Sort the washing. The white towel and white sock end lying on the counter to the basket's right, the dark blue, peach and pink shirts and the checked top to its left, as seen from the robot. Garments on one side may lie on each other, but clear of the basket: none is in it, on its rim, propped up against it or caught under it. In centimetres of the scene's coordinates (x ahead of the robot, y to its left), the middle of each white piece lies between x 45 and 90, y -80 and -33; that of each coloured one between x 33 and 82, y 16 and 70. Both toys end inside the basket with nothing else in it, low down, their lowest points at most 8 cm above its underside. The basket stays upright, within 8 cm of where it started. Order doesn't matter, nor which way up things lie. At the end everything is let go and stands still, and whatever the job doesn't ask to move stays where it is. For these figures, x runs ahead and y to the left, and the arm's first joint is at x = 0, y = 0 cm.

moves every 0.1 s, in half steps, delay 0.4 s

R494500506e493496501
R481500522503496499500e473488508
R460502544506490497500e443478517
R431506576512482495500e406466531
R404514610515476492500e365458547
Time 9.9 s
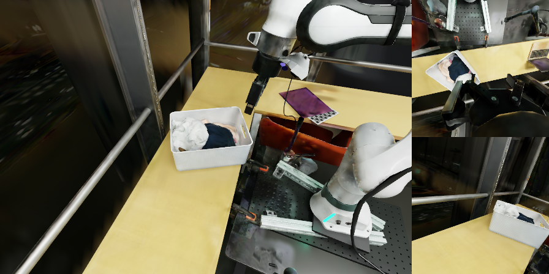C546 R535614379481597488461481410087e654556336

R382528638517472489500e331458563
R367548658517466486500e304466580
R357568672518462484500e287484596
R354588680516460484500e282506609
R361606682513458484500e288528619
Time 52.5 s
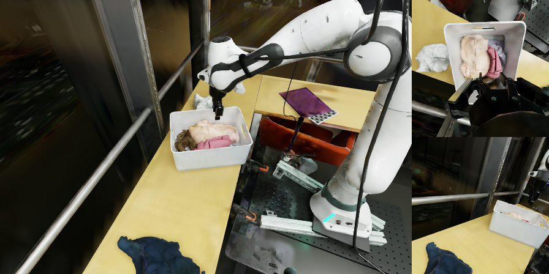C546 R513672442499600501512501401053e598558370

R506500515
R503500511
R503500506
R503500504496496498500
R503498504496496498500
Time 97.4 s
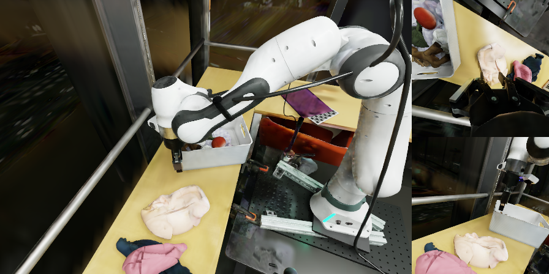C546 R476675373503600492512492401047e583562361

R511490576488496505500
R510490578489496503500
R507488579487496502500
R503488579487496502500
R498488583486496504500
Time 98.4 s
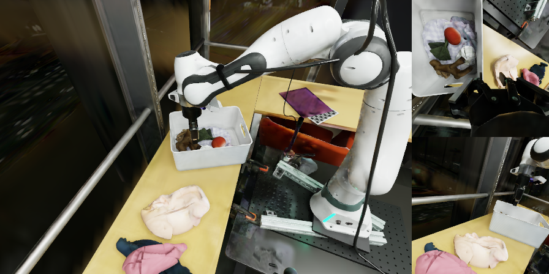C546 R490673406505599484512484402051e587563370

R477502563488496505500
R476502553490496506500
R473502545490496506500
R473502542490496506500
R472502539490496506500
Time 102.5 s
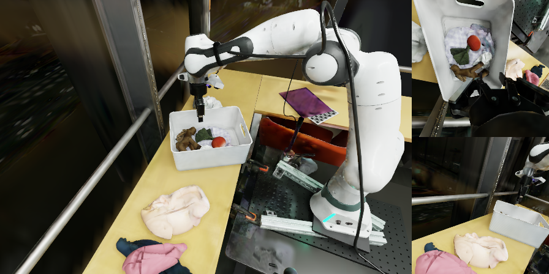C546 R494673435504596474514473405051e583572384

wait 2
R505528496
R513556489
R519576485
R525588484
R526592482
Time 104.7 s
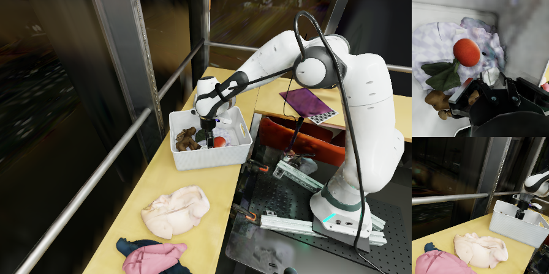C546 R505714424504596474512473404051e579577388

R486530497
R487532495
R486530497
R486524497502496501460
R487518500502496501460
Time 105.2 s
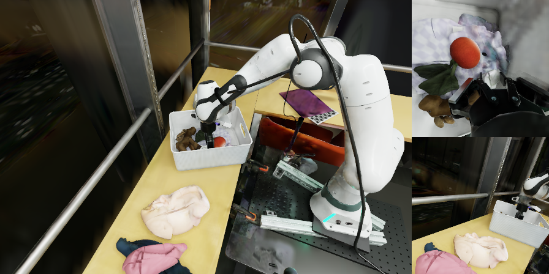C546 R505718423504596474512473404051e578579388

R487514500502496501460
R487512502502496501461
R487512502502498501470
R489512503502498501480
R491510504502498501487
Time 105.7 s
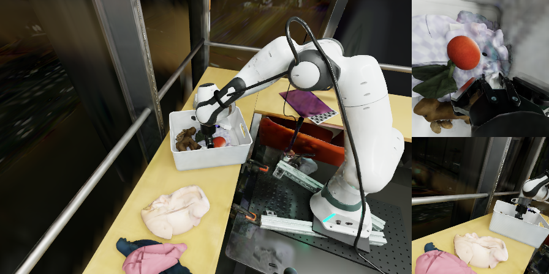C546 R505720423504596474512474404025e577580389

R493508505502498501487
R494508506500500500487
R494508506
R495508504
R497506505
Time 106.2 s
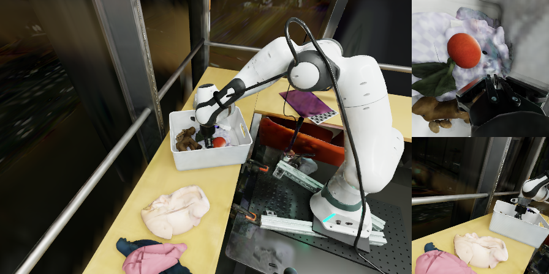C546 R504720422504597474514474404012e577580388

R498506504
R498506504
R498506504
R498506504
R498506504
R498506504
R498506504
R498506504
R498506504
R500478509
R501452512
R499408522
R503368529
R509332530
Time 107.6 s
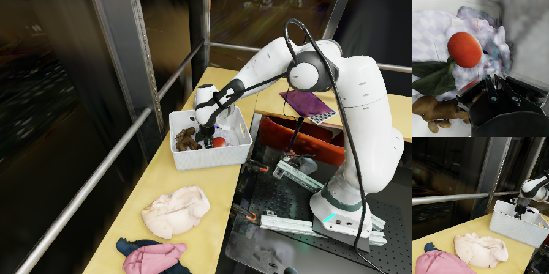C546 R503720423504597475514474404012e577579388

R513360523
R518354517
R528354506
R535342503
R540328501
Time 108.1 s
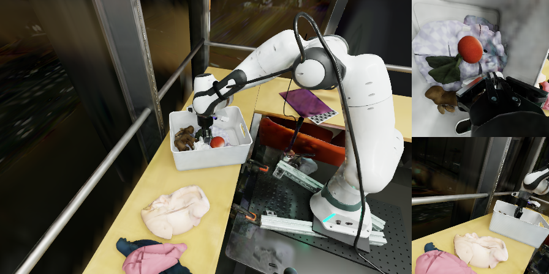C546 R501704428503597476514475404012e580575386

R545320497
R540366494
R533416490
R526462489
R524486490496504495490
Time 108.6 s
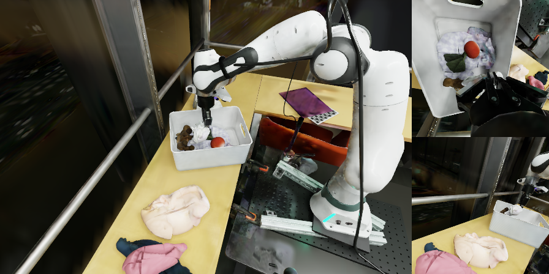C546 R503679430503597476515475404012e587567380

R524494490496504495490
R520492493
R515490494
R507490495
R504490493
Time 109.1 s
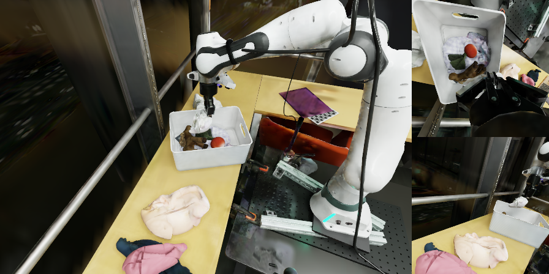C546 R505669430503597475515475404012e591563377

R501492494
R500494496
hold
hold
R501504503
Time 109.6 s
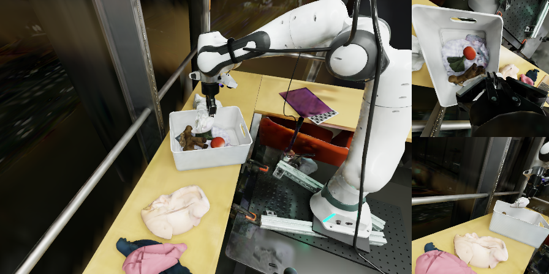C546 R507668429504597474513474404012e592563377

R501504503
hold
hold
R496502503
R496502503
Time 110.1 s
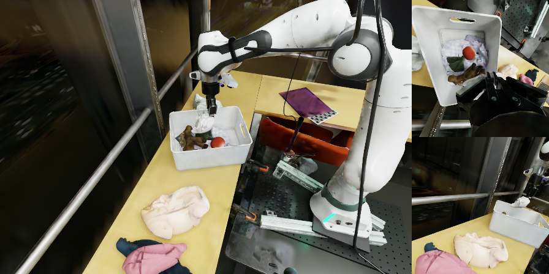C546 R507668429504597474513474404012e593562376

R496502503
R496502503
R496502503
R496502503
R496502503
R496502503
R508502532504498500490
R520502559506498501490
R529502581509498500490
R536502597509498500490
R535502603511498501490
R533502600511498501490
R530502600512496499490
R530502600510496499490
R529502598510496499490
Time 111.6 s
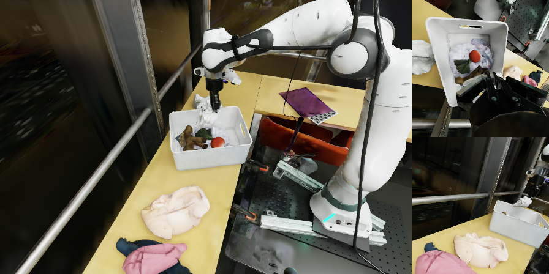C546 R512668440502598478512478403012e594563378

R528504599510496499490
R531504603512496499490
R530504600512496499490
R532504601512496499490
R531502603510496499490
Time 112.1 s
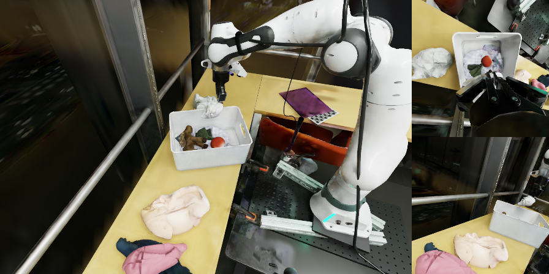C546 R519668456501599483512483402012e594565383

R530502600510496499490
R529504602510496499490
R531504603510496499490
R529504602510496499490
R531508603512496499490
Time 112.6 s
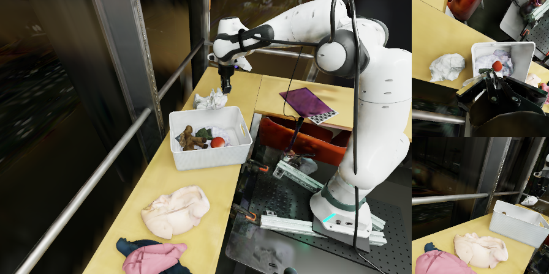C546 R526668473500599489512489401012e594568388

R531510606512496499490
R531514603510496499490
R532522601510496499490
R529532602510496499490
R527536597508496498490
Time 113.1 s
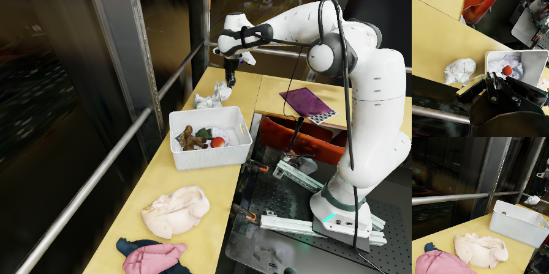C546 R533668491499600495512495401012e594573395

R522554585506496497490
R518570576505496496490
R512576566505496496490
R506586551504496497490
R503592540504496497490
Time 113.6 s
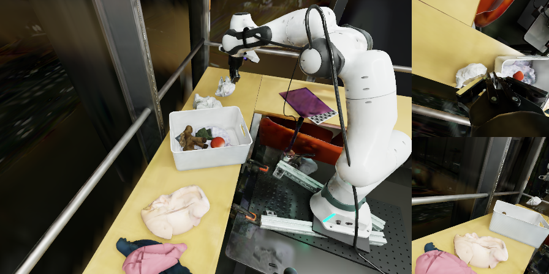C546 R538673504498600499512499401012e594579402

R502590530
R502592526
R501594523
R502590522
R501592519
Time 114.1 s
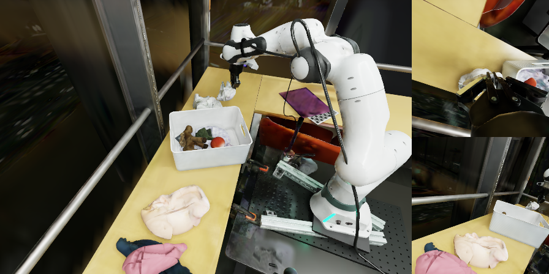C546 R540689511499600499512499401012e592588408

R499590518
R499584518
R498566517
R498554517
R496544516
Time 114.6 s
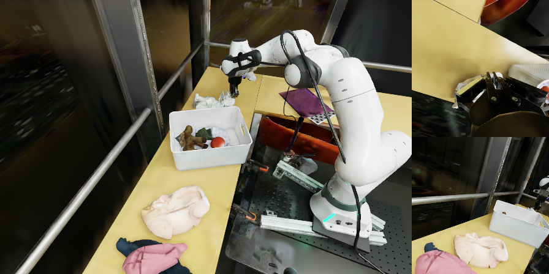C546 R541706512499600499512500401012e590596412

R497538514
R497534514
R498528512
R498524512
R498524512
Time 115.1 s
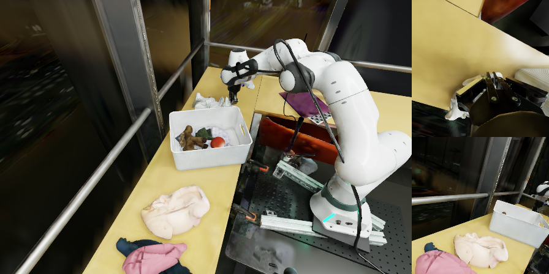C546 R541717513500600500513500401012e589602414

R499526511
R499530511
R500532509
R500530509501496498533
R499528506501496498533
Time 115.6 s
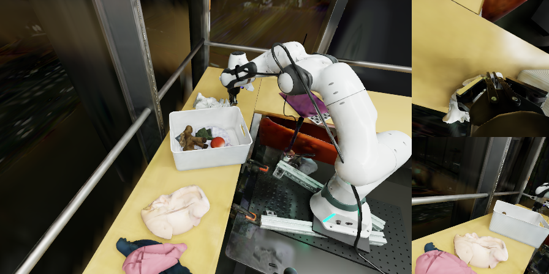C546 R541720513500600500513500401012e589604415

R499526506501496498532
R498518508501496498523
R497510510502496501515
R497504510502496501506
R498504508
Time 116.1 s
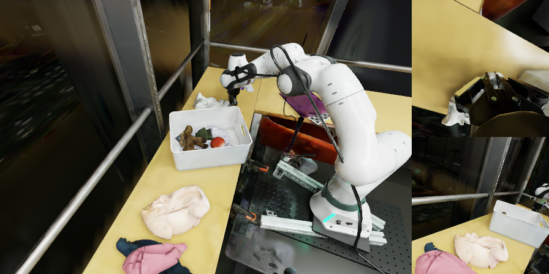C546 R541723513500600500512500401034e588606416

R500504504
R501504503
hold
hold
hold
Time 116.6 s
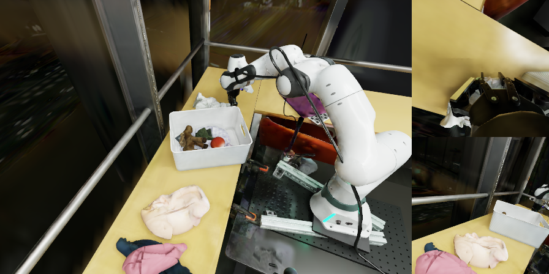C546 R541723514500600500514500401045e588607416

hold
hold
hold
hold
hold
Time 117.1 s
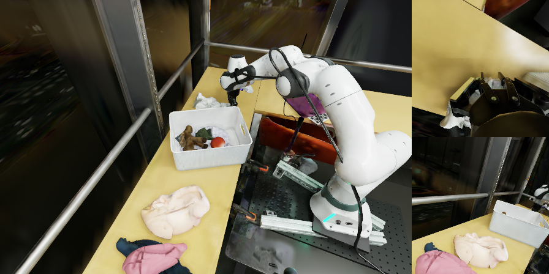C546 R541724514500600500514500401045e588607416

R499456497
R499412497
R496372486
R496346470
R494340449
R492346430494500494500
R490360410494502494500
R487370398494504494500
R483390380494504494500
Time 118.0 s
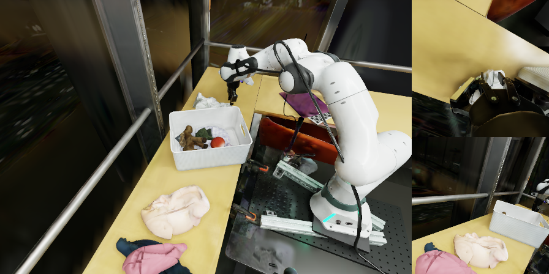C546 R538702516498600503515503401045e589598412

R480406364492504493500
R481432362489504492500
R483452363486504492500
R486468374486504492500
R486480379486504492500
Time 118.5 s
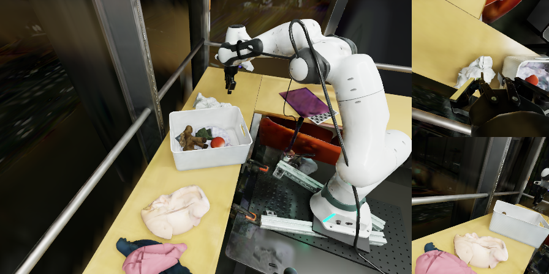C546 R530680503497600501516502401045e590583403

R483484380488506493500
R481486383487506495500
R479486379487506495505
R479486379487504495505
R481488383487504495500
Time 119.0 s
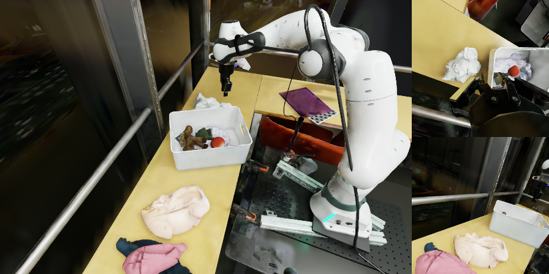C546 R524675486500600495516495401045e590575395

R481488383487504495500
R481488383485504494500
R483486384488504493500
R481486385488504493500
R481486385488504493500
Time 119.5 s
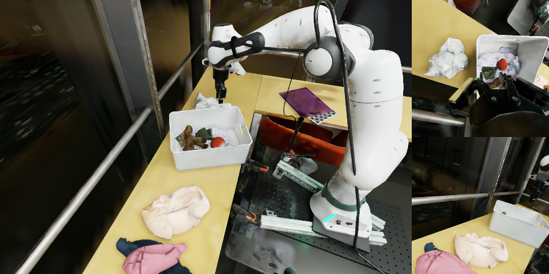C546 R517675469500599488516489402050e590571389

R484486391488506493500
R495488413489506494500
R500488425492504493500
R504488434494504494500
R505488437494504494500
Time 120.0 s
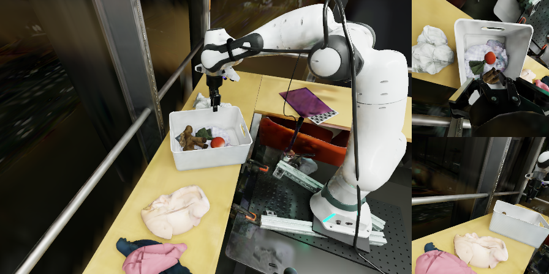C546 R509674451501598481516481403050e589569385

R506488439494504494500
R507488445494504494500
R509490450496504495500
R509490455497504494500
R510490456497504494500
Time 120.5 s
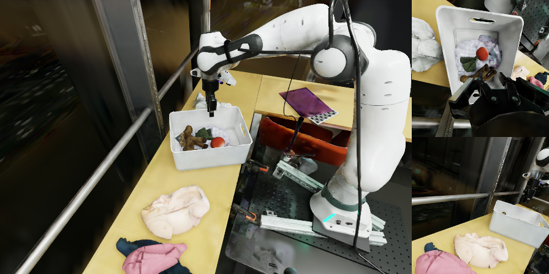C546 R506674443502597478516478404050e588568383

R510488456497504494500
R510488456496504495500
R514488462497504494500
R517488468497504494500
R517490473498504495500
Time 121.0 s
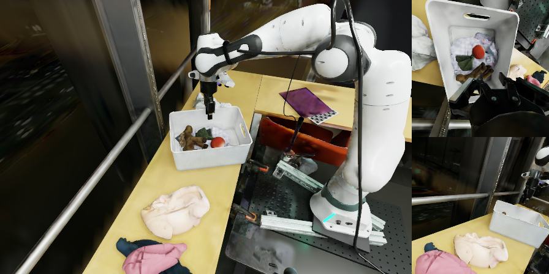C546 R504674439502597476516476404050e588567382

R518490476498504495500
R516490475498504495500
R516490475498504495500
R514490478
R510492485
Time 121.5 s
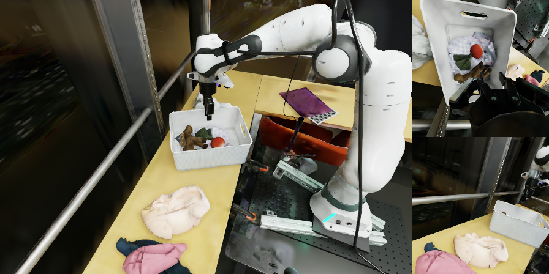C546 R504674438502597475516475404050e588567381

R508496493
R505500498
R504502502
R500504504
R499502506
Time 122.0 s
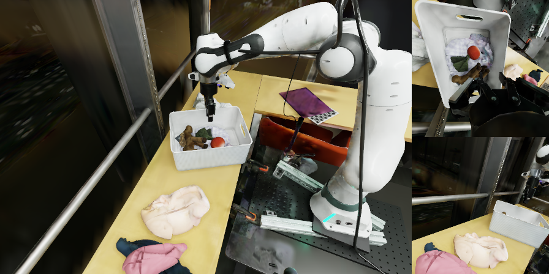C546 R506672434504597474513474404050e589566380

R497502505
R497502505
R497502505
R497502505
R497502505
R497502505
R497502505
R497502505
R497502505
R495502504
R495502504
R495502504
R496502503
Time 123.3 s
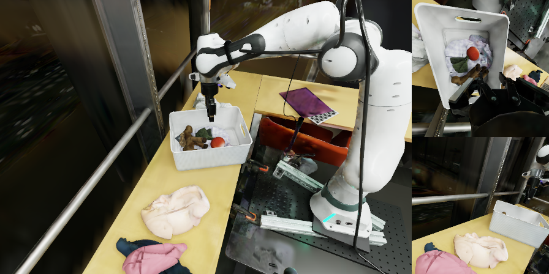C546 R506672434504597475513474404050e590565380

hold
hold
hold
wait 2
R504528493
R507558488
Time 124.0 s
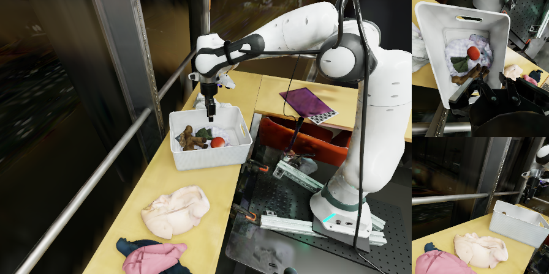C546 R506673435504597475513474404050e589566380

R510574482
R514590474
R516596470
R514586469
R515586467
R515586467
R516578470
R515582467
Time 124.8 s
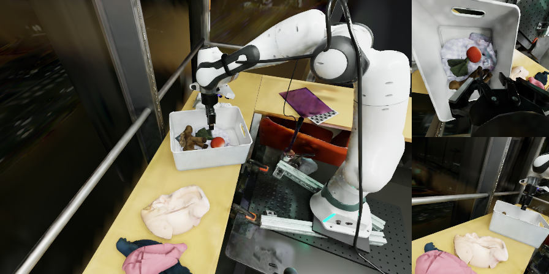C546 R507690432505597475512474404050e586569383

R515586467
R513580468
R511582467
R508578468
R507570470
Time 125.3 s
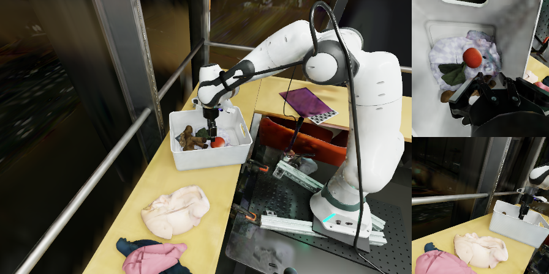C546 R509704429505597475512475404050e583572385

R506556472
R506546476
R505536478
R506530481
R506526481
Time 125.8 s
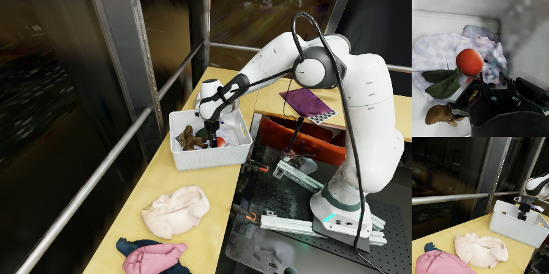C546 R510719425505597475513475404050e579577388

R507518483
R507516483
R510518482
R510522481
R510526481
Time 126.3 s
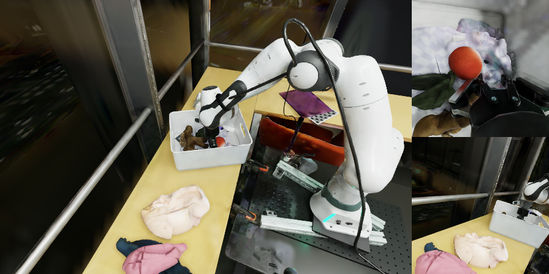C546 R509724424505597476513475404050e577580389

R512524482
R514520483496500503460
R515518485496500503460
R515514485496500503460
R514508487496500503462
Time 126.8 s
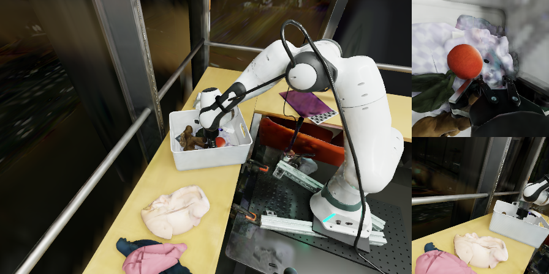C546 R509726423505597476513476404050e576581389

R513504489496500503471
R511500492499500502480
R509498491499498502481
R509496491500498500481
R509494491498498499481
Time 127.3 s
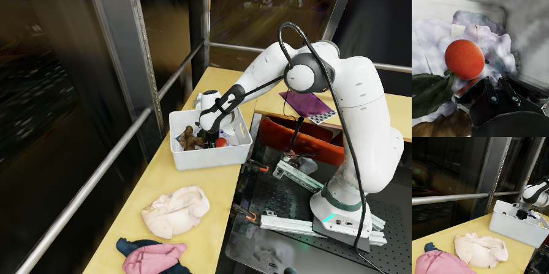C546 R509728422504597475513475404019e576582390

R507494492
R503494495
R502494496
R499496497
R498496499
